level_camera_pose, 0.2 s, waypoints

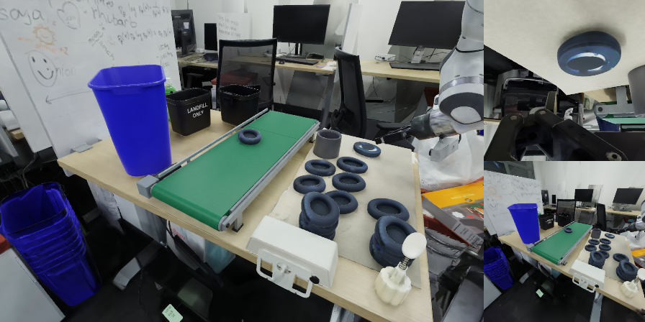R 504 382 772, -43 62 66, -83 1 -55, 89. Camera 465, 0 53 85, 100 0 0
R626596443457562566417501445089

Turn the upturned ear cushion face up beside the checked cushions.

R625606445461562568413500450089
